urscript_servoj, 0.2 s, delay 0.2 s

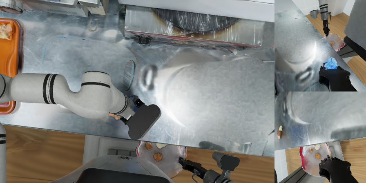R joints -51 107 -84 -113 -115 -90 157, 10 -232 -61, 9 49 -87, -15 -86 -49, 4. L joints -72 -89 136 98 87 72 -138, 189 -21 73, -21 -31 -93, -82 57 0, 37. Camera 278 15 808, -2 -4 -100, 12 -99 4
servoj([-0.8930, 1.8706, -1.4652, -1.9736, -2.0126, -1.5624, 2.7344]) # right
rq_move(239) # right
servoj([-1.2579, -1.5511, 2.3718, 1.7174, 1.5182, 1.2574, -2.4172]) # left
rq_move(106) # left

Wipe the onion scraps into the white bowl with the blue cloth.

rq_move(255) # right
servoj([-1.0731, -1.3760, 2.3604, 1.9142, 1.5576, 1.2084, -2.5055]) # left
rq_move(255) # left
